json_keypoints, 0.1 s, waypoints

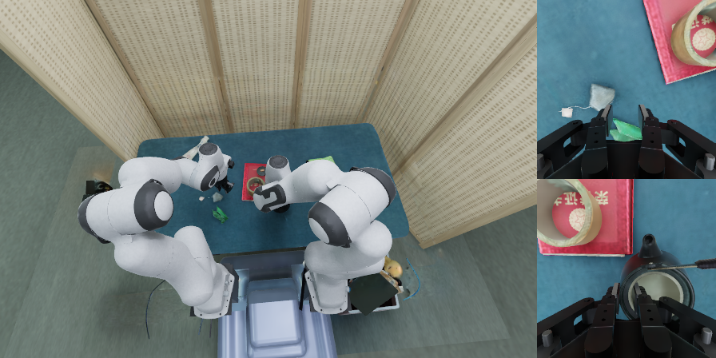R 334 -30 97, 0 6 -100, -7 -100 -6, 15. L 395 209 112, 0 0 -100, -38 -92 0, 32. Camera -190 -9 1214, 50 0 -87, -4 -100 -2
{"right": {"points": [334.3, -37.1, 216.9, 335.5, -12.0, 98.3, 333.1, -47.2, 96.1]}, "left": {"points": [394.8, 208.4, 231.6, 384.9, 184.8, 111.6, 404.8, 233.0, 111.7]}}

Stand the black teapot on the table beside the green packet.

{"right": {"points": [309.2, 53.2, 217.8, 309.2, 70.8, 98.6, 309.0, 50.4, 97.4]}, "left": {"points": [376.3, 299.6, 238.7, 366.1, 275.2, 118.9, 385.7, 322.9, 118.6]}}
